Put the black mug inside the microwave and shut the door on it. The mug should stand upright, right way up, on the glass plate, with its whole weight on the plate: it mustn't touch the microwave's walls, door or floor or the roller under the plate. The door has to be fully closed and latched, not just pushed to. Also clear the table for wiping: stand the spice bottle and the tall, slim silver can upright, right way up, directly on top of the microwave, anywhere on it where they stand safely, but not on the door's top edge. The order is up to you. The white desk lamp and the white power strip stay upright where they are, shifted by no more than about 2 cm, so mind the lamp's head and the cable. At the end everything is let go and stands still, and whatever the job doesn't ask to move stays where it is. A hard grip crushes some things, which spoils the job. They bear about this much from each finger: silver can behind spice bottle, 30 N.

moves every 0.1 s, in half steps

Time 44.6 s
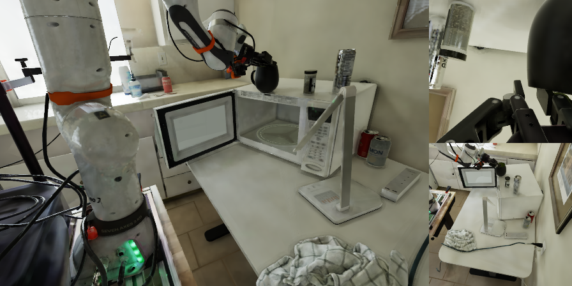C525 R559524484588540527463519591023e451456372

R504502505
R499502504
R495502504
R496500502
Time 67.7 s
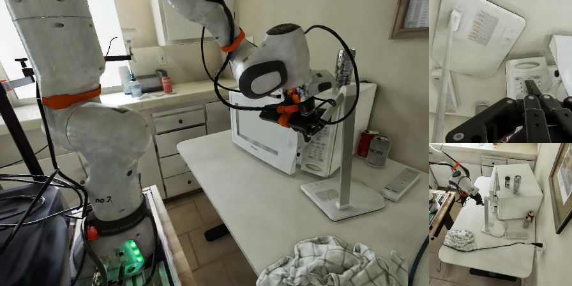C525 R567575404534591525440501580000e453455358

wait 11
R496502499
R496502499
hold
R496508481502492501514
R497514462503484499506
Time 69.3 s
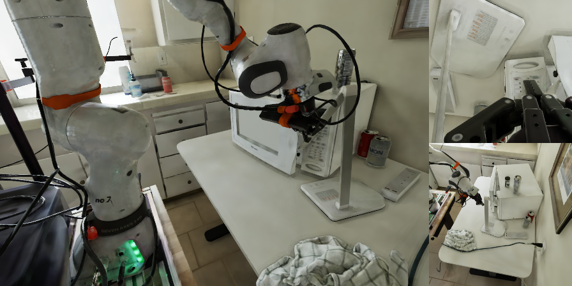C525 R566575403533590527438500579007e453455357

R499522430504472498516
R501530402504462498507
R501534383505454496524
R505536374505448496515
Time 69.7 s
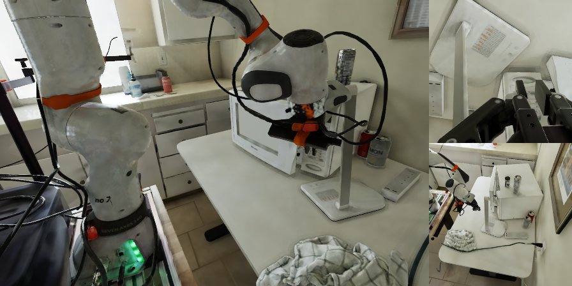C525 R564579390527589536424497565023e454455355

R512536371504446493527
R519538371503446492519
R530546386500446493520
R538556400496446495511
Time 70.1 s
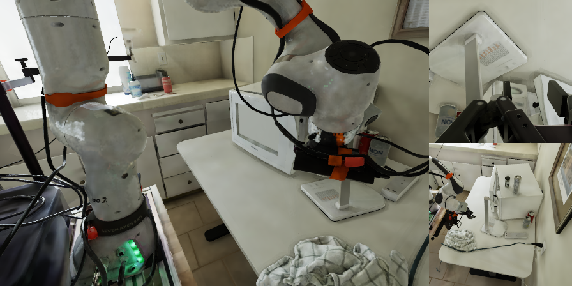C525 R563582373519585550409496541050e459456356

R553568425493448496515
R564578440491448499508
R577590464491450499508
R586598483490450501500
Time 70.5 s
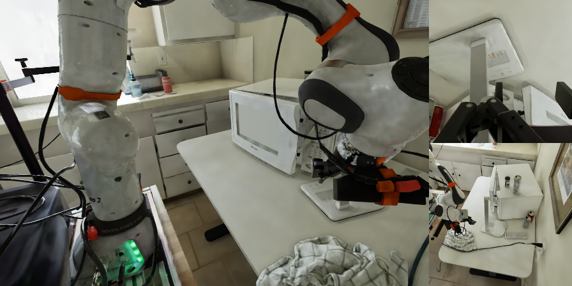C525 R570588366509583555401500516063e473464364

R595604501492452502500
R599604513493452503500
R596598518494454501500
R592594518494456501500
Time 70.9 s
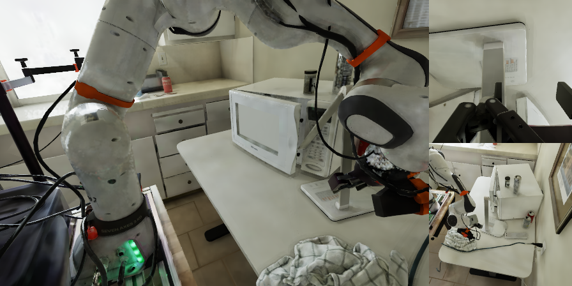C525 R579597369498583556400501495063e489476369

R573582517494466501500
R557570516495474504500
R537562520495484504500
R525558524493492503500
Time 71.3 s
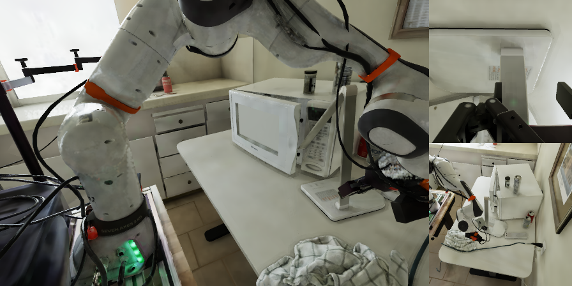C525 R588606374490582556402502479063e498487371

R514554529493496503500
R507554533493498503500
R505554532492500502500
R503554531492502502500
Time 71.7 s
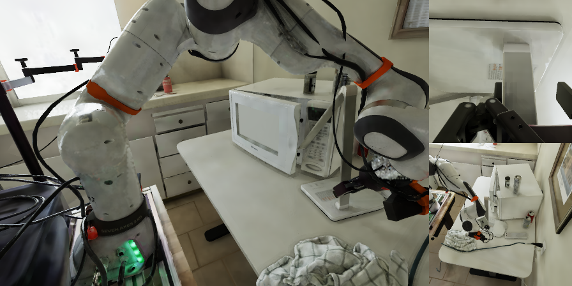C525 R587609380487581557403501477063e500490372

R508548517490504501500
R508540506490504501500
R511534495488504499500
R511530491488504499500
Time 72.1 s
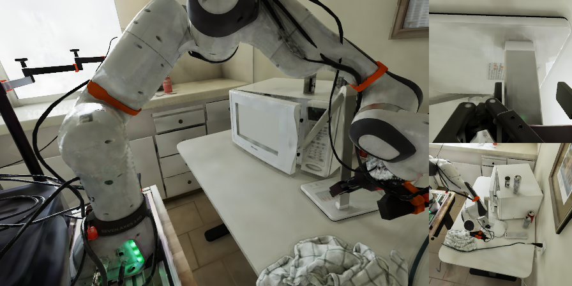C525 R587612383487581557403501476063e500491373

R511528491488504499500
R509528489488504499500
R507526493490504501500
R505520496493504503500
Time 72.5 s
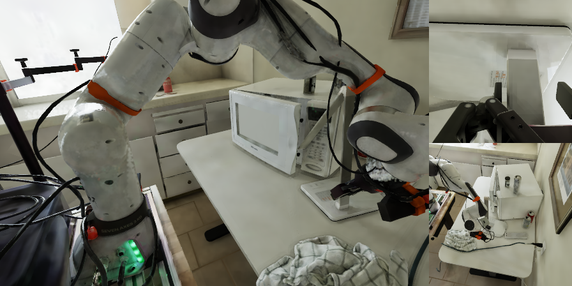C525 R588614383488583555403501477063e500492374

R504510498496504502500
R505502496
R503496495
R502494497
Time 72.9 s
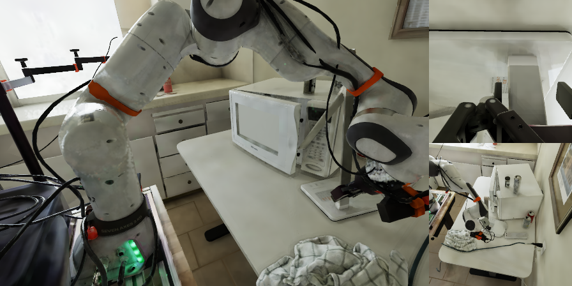C525 R588616382488584553402500478063e501493375

R500496500
R498496503
R496498502
R496498502
R496498502
R496498502
R496498502
R496498502
R496498502
R496498502
R496498502
R496498502
R496498502
R497498501
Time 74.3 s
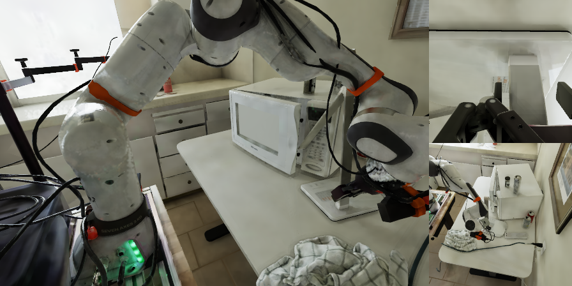C525 R588615382488584553402500478063e501493375

hold
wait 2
R503498499500500500489
R508498503500500500489
R508498503500500500460
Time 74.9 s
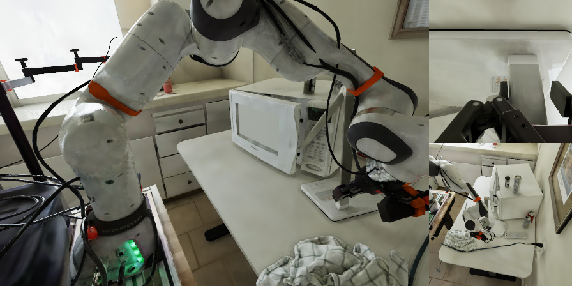C525 R588615382488584553402500478051e501493375

R508498503500500500460
R507498500500500500460
R507498500500500500460
R506498499500500500465
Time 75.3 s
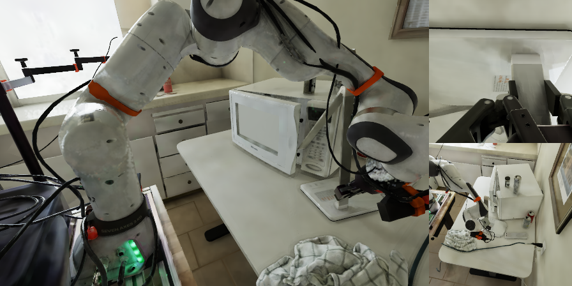C525 R588615383488584554402500478035e501493375

R506498499500500500465
R506498499500500500465
R506498499
R506498499
R506498499
R506498499
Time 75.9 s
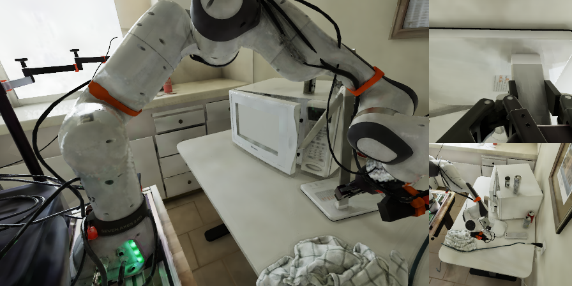C525 R589615383488583554402500478035e501493374

R508500496500496500490
R510500492500490500490
R511500488500486500490
R509500487500484500490
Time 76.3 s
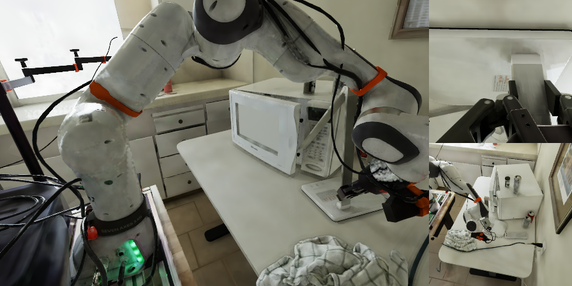C525 R590615382486583553403500475035e502494373

R507500486500482500490
R504500486500480500490
R503502488500478500490
R502502487501478498490
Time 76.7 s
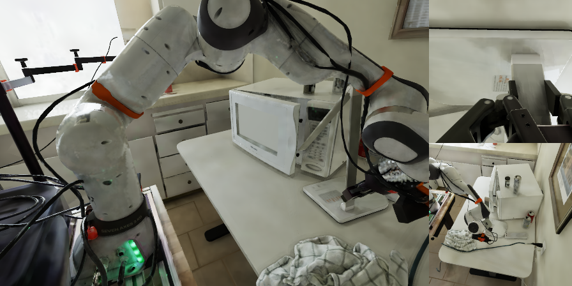C525 R592615380483584552405499470035e504497372

R501504488501476498490
R498504489501476498490
R498504489501474498490
R497502491501474498490
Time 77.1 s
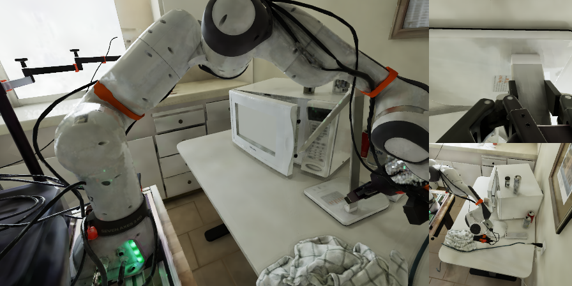C525 R593615378480584550407500463035e506500370

R494502494503480499490
R492502497503484499490
R491502499503488499490
R490502501503488499490
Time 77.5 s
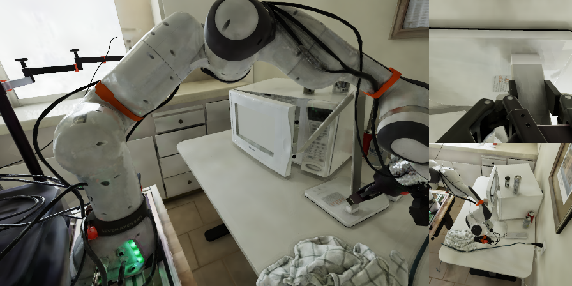C525 R594615378478584550409500459035e507502370

R489502502501490498490
R492500502501492498490
R494500501
R496500502
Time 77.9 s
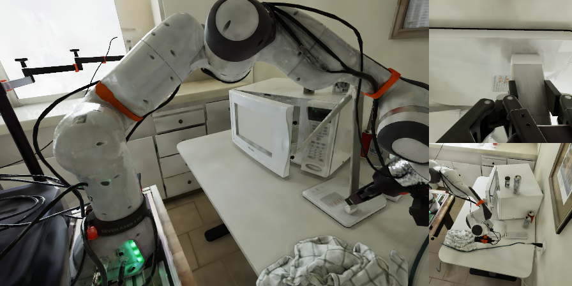C525 R593615378476584549410500456035e507502369

R497500501
hold
hold
R501500498500496500490
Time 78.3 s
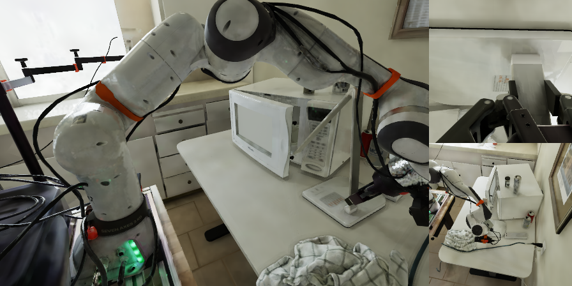C525 R593615378476584549410501455035e507502369

R503500495500492500490
R504500493500488500490
R508500491500486500490
R512500489500486500490
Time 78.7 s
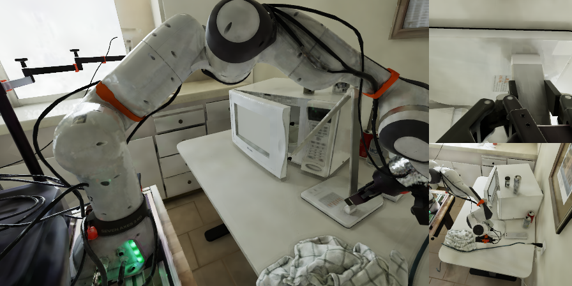C525 R592615378473584548413501450035e507503369

R513500487499486502490
R513500487501490503490
R511500491
R507500493
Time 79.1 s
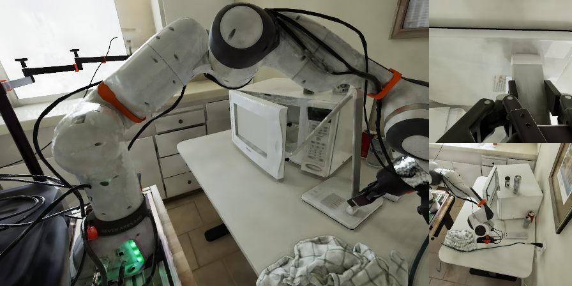C525 R593615377471584546416501446035e509505368

R506500494
R505500496
R504500498
hold
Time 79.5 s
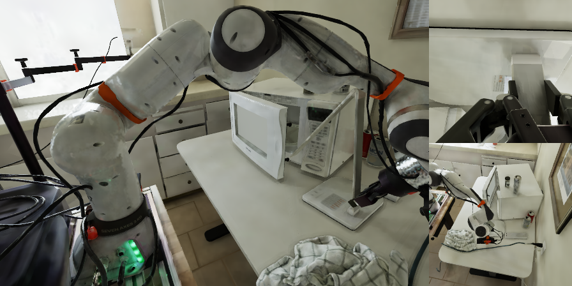C525 R594615376470584546417501445035e509506368

hold
hold
hold
hold
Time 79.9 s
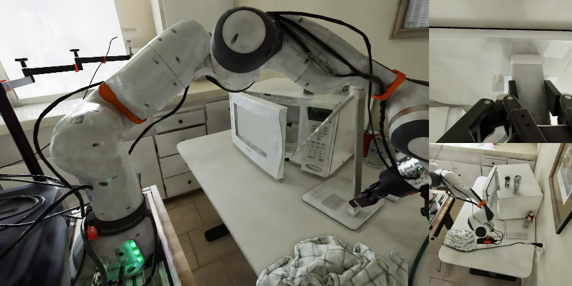C525 R594615376470583546417500445035e509507367

hold
hold
hold
hold
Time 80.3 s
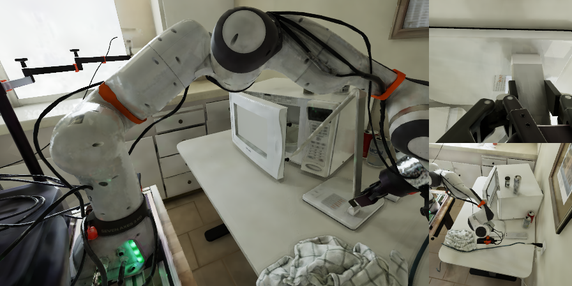C525 R594615376470583546416500445035e509507367

R503502499
R504502501498498499490
R504502501498496499490
R507502500499494497490
R509502501499492497490
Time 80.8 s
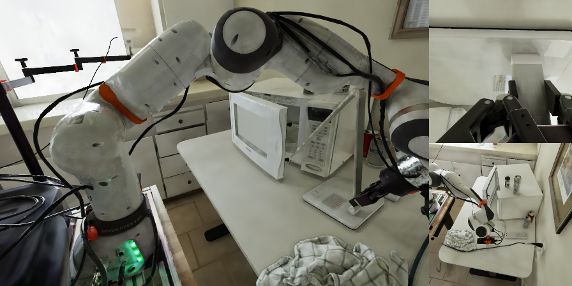C525 R595615376470583546417500445035e510507367

R509502501500492500490
R507502500500490500490
R507502500500490500490
R503502499500492500490
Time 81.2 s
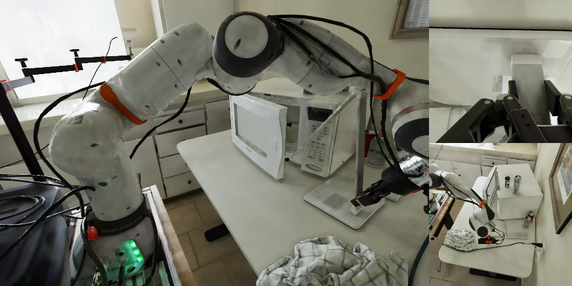C525 R596615376469584545418500443035e510509366

R502502501500494500490e503506488
R500502500e503502488
hold
hold
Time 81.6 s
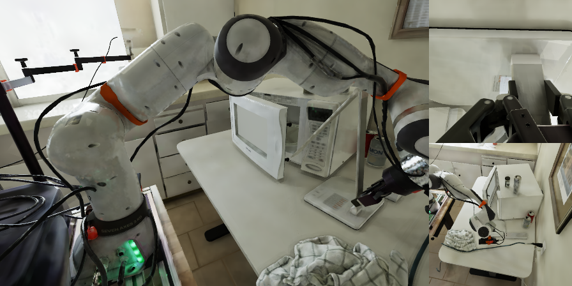C525 R596615376468583545419500442035e511509365

hold
hold
hold
R498502499501498498490
R498504499501496498490
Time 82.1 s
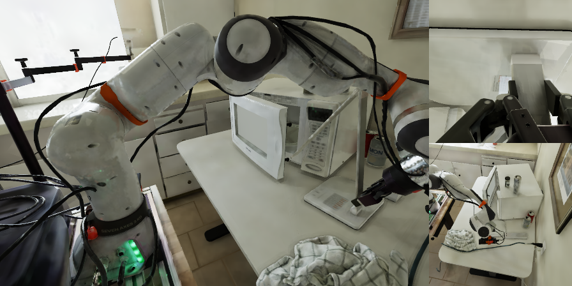C525 R596615376467584544419500441035e511509365

R497504498
R497504498501494498490
R498504496
R499504497
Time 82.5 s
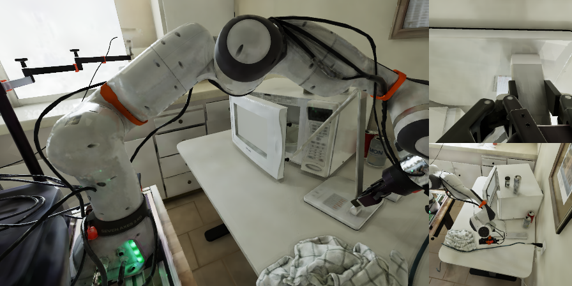C525 R596615376467584544420500440035e511509365

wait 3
R499502497
R499502497
hold
hold
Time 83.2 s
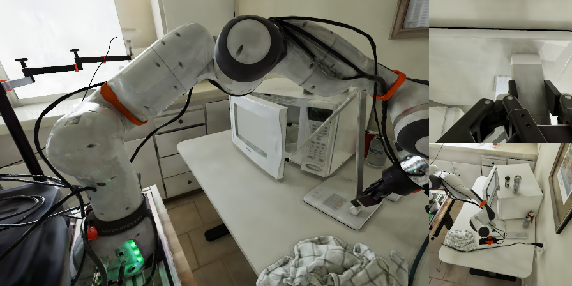C525 R596615376467584544420500439035e511509365

hold
hold
hold
hold
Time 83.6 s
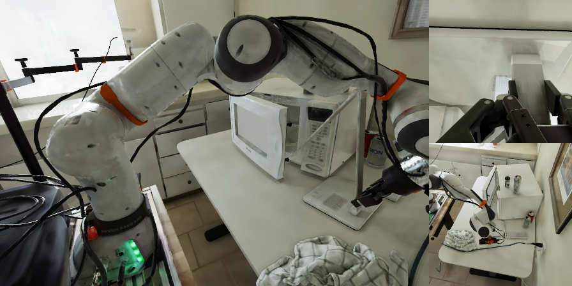C525 R596615376467584544421501439035e511509364

hold
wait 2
R500502500500500500529
R500500500500500500529
R500500500500500500529
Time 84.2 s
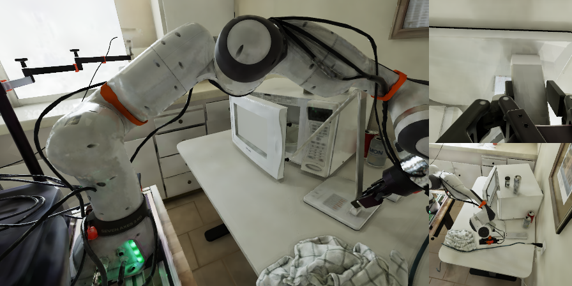C525 R596616376467583544421501439046e511510364

R500498500499502502521
R513488487499506502513
R525478473499508502500
R533466457499512502500
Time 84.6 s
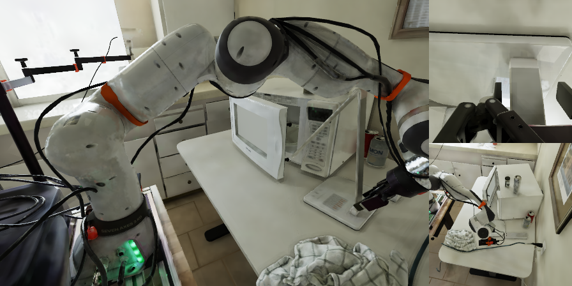C525 R597614373468584544421502439064e511510363

R538460446498516503500
R517458453496524502495
R496458463495530504495e481442485
R459454482495538504489e457394507
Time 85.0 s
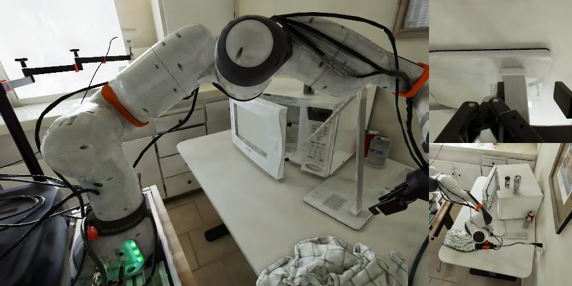C525 R600610363471584545416500446057e511509358

R431444495495544504493
R399432500496548502487
R373424507496552502492
R350418516496556502485
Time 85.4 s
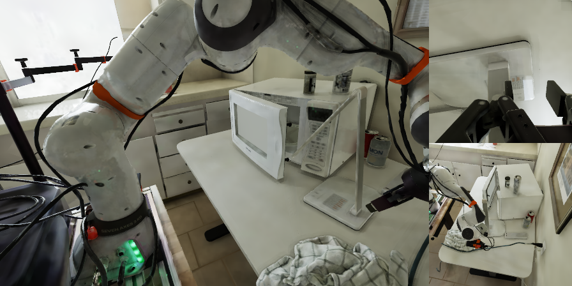C525 R593603358480586547407499463042e503493360

R335414524496560502491
R325412549499564502485
R319412569499566502492
R324416602499568502488
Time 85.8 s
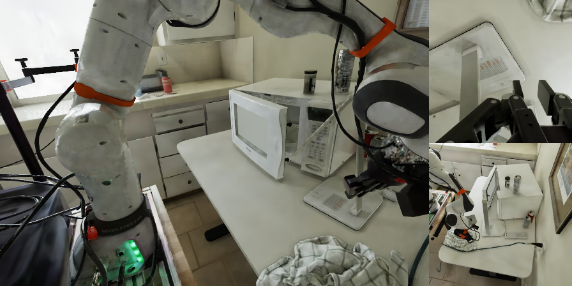C525 R576592360493588547400498491025e484471362

R330420625500568500494
R336424648501564503491
R342428661501560503495
R349430666502556501493
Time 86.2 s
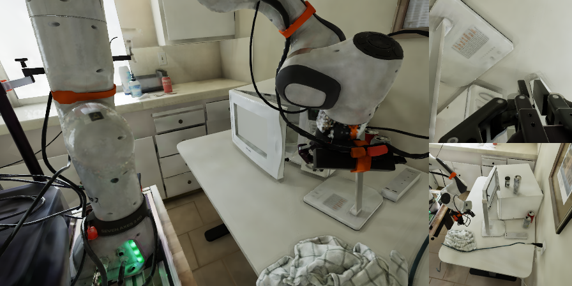C525 R562583376506589545402497518015e461457357

R357432664500556500495
R364434654498554499493
R370438644498552499500
R382444630498552499494
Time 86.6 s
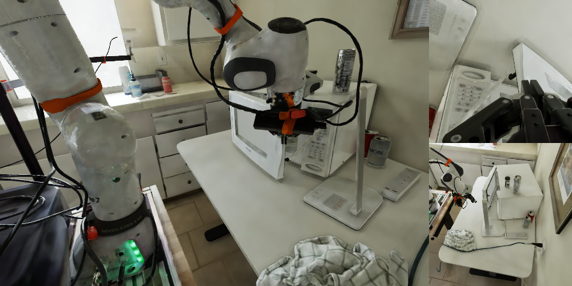C525 R545572404517590540411497545006e440452348

R394450617497552498500
R414460597497548498494
R430468583495546497500
R447476580498536496500
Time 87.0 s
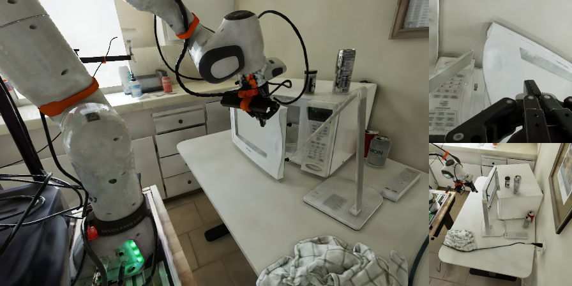C525 R535565422524591535421497561001e430452349

R458480580498528496500
R473484588498524496500
R486486594498522496500
R496492589499520497499
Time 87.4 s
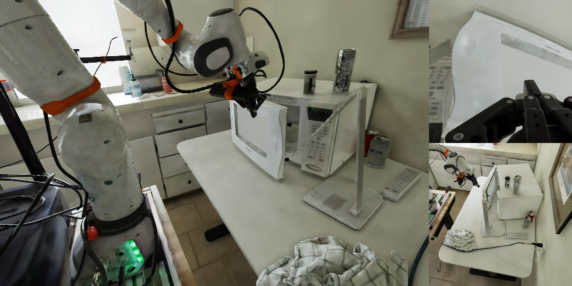C525 R530561437529591530429499570001e427452355

R499500581498516499499
R502506552500512500499
R501510527500508500499
R499510509500506500499
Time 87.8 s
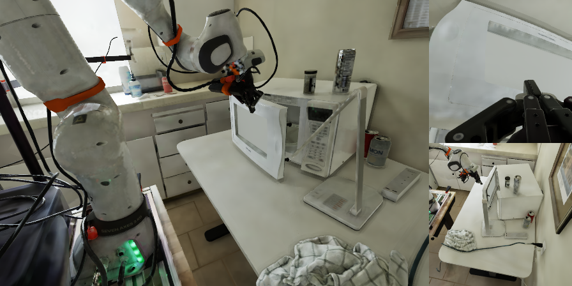C525 R530560446530591529432499573001e430452359

R497510501
R494508498
R491506499
R490506501
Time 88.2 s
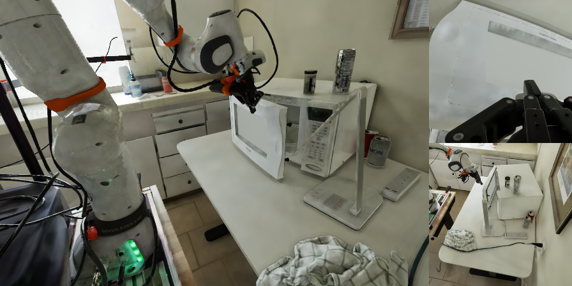C525 R531560446530591528433499574001e431452360

R492506497
R496504495
R497504493
R499500494
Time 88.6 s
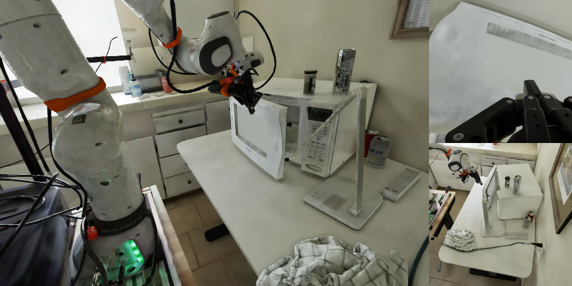C525 R530561446530591528434499575001e431452360

R499498497
R499496497
R499496497
R498496499
R498496499
hold
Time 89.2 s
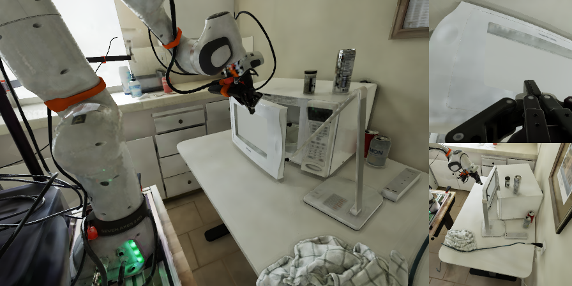C525 R530561446531591528434499575001e431452360

hold
hold
hold
hold
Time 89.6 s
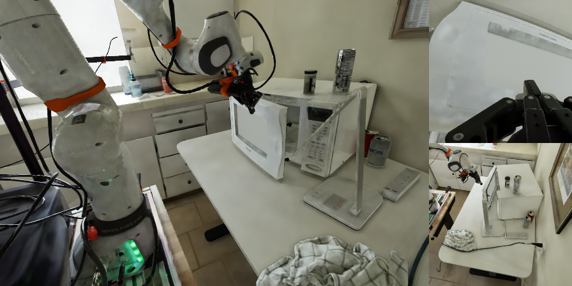C525 R530561446531591528434500575001e430452360

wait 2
R511502502
R523502506
R534502511
R542502516
R548504522
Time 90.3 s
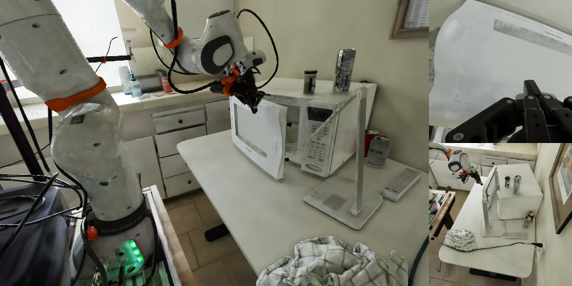C525 R533560445532591527434501575001e431452360

R550506526
R552508527
R553508528
R541508525
